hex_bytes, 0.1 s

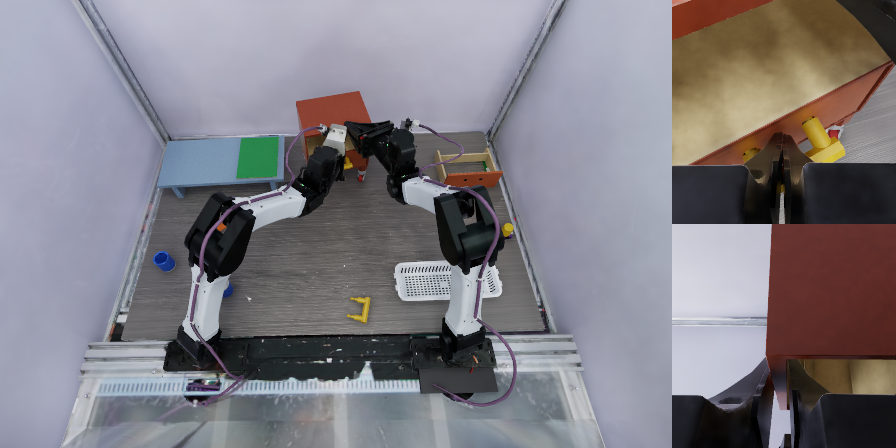R 32 686 708, -47 0 88, 0 100 0, 8. L -3 784 678, 27 27 92, 96 0 -28, 2. Camera 929, -1 86 51, 100 1 0

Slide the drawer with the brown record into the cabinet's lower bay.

800800800800800800FFF7FF7F97FD80C7FC800F8D
